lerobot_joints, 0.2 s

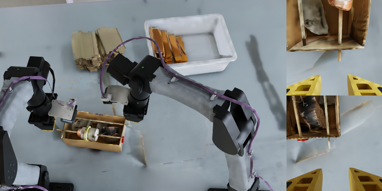R joints 56 111 101 -70 -2 -27, 226 29 145, 7 16 -98, 99 -13 4, 27. L joints -2 75 56 -71 7 93, 201 284 111, -1 -12 -99, -100 8 0, 27. Camera -271 -20 1053, 52 2 -85, 4 -100 0
{"right_j1.pos": 55.6, "right_j2.pos": 111.2, "right_j3.pos": 101.2, "right_j4.pos": -70.2, "right_j5.pos": -2.2, "right_j6.pos": -27.0, "right_grip.pos": 29, "left_j1.pos": -1.8, "left_j2.pos": 74.6, "left_j3.pos": 55.9, "left_j4.pos": -71.2, "left_j5.pos": 6.9, "left_j6.pos": 92.9, "left_grip.pos": 29}

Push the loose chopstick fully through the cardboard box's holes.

{"right_j1.pos": 53.9, "right_j2.pos": 108.2, "right_j3.pos": 98.5, "right_j4.pos": -78.7, "right_j5.pos": -0.7, "right_j6.pos": -29.7, "right_grip.pos": 30, "left_j1.pos": 3.9, "left_j2.pos": 73.8, "left_j3.pos": 62.2, "left_j4.pos": -79.3, "left_j5.pos": 4.7, "left_j6.pos": 100.0, "left_grip.pos": 30}
